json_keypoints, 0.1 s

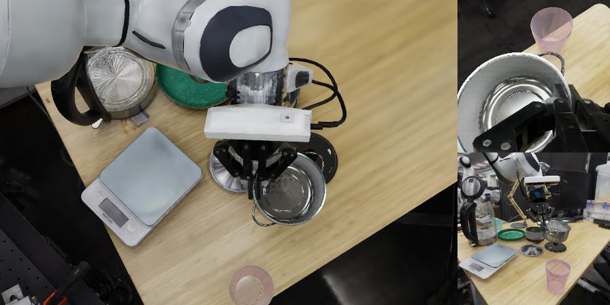R 499 -275 154, -46 -46 -76, -62 78 -10, 9. Camera 339 -367 861, 24 22 -94, 68 -73 0
{"arm": {"points": [554.0, -219.9, 245.6, 508.0, -285.9, 155.5, 490.3, -263.7, 152.7]}}

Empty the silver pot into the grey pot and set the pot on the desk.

{"arm": {"points": [553.6, -234.1, 192.3, 497.3, -305.9, 113.7, 485.0, -290.4, 110.8]}}
